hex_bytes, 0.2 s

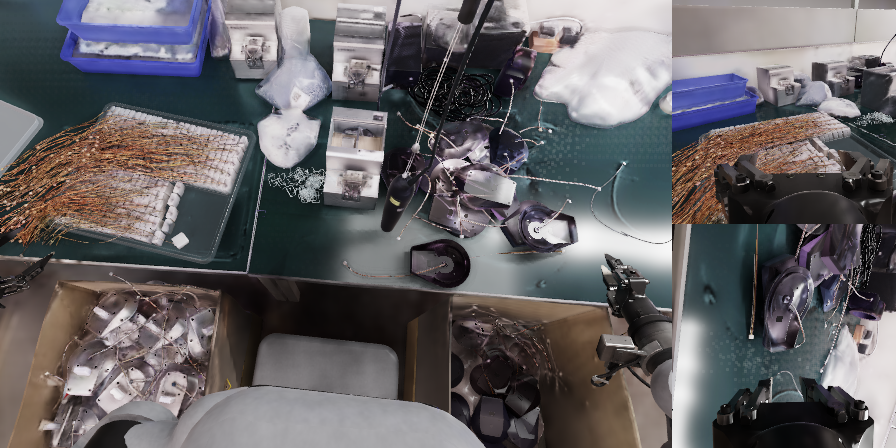R 546 771 197, 16 60 79, -15 -77 62, 30. L -583 726 227, 54 28 80, 83 0 -56, 88. Camera 890, 0 94 34, 100 0 0

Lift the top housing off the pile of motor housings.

7FA80586C7D487362CA87800800800800800800000
